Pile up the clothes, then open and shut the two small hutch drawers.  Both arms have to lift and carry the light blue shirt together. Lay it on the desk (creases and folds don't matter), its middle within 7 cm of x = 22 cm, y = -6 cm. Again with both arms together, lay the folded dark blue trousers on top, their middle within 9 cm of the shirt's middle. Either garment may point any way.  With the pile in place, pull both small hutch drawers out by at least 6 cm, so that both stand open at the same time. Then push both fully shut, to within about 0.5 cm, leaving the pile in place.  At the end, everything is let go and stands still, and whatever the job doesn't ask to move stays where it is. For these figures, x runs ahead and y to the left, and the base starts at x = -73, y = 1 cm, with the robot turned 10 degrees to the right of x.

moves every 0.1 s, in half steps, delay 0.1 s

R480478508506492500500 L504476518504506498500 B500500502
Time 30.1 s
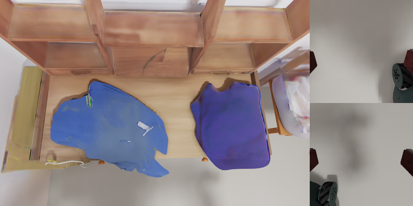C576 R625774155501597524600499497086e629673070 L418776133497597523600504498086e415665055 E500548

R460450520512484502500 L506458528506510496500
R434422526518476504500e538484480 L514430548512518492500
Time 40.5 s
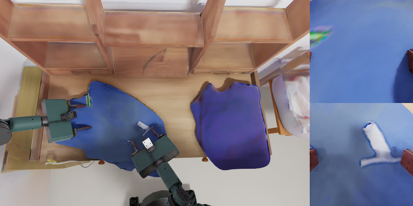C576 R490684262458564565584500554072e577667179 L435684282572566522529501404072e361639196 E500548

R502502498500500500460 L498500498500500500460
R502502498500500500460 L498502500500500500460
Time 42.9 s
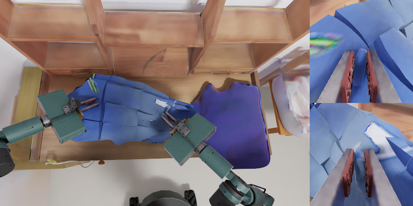C576 R514651279439541567574500568009e602673202 L456651290572549549557500418011e367645198 E500548

R521592514480498480491 L517592508491498513491
R509596495482498482491e525498513 L507598495491498513491e531540489
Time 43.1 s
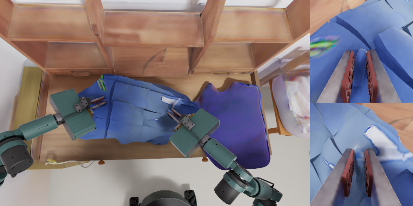C576 R517662281442551564574499567009e607673205 L458660291569554548557501418011e371649199 E500548

R504590482487500487491e528502501 L504590482493498509491e529544475
R507582475493500491491 L505582470496500504491
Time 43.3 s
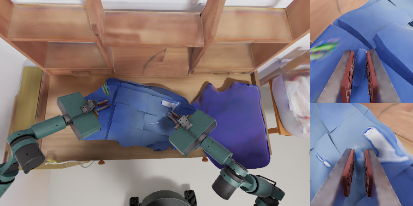C576 R518670280445556562574500567009e609674204 L459670290567558547557501418011e373653197 E500548

R507572467 L505572466
R515554471 L517554472
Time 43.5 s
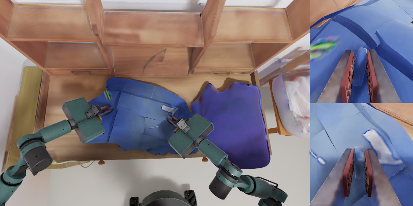C576 R519678277445557561574498568009e613675201 L460677286566558547557502418011e375656193 E500548

R524536480 L526538480
R525520490e544500500 L523520490
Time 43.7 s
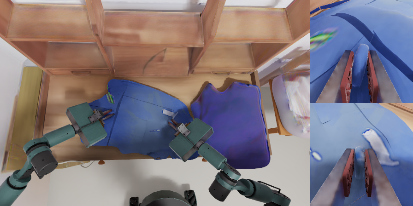C576 R521682274445557561574499567009e616676198 L461681284566558547557502418011e376659190 E500548

R521512494e539496512 L520510496
R510504499500500500540 L510504499498498500540
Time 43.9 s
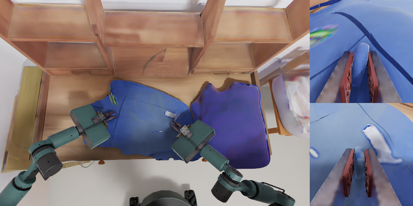C576 R523683274445557561574499567009e620676198 L464683284566558547557502418011e378660190 E500548

R502500500500500500540 L502502500498498500540
R498500500500500500540 L500500500500500500540
